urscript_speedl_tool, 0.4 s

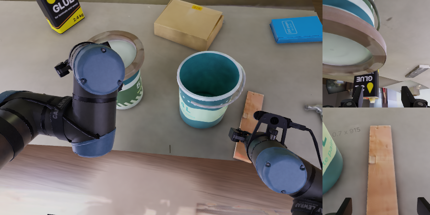R 260 657 277, 21 79 58, 94 0 -34, 87. L -241 447 428, -45 62 65, -82 0 -57, 56. Camera 743, -4 86 51, 100 4 0

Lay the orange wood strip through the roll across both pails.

speedl(in_tool([-0.010, 0.000, 0.022, 0.00, 0.00, 0.00]), a=5) # right
rq_move(0) # right
speedl(in_tool([0.012, -0.001, 0.026, 0.00, 0.00, 0.00]), a=5) # left
rq_move(91) # left
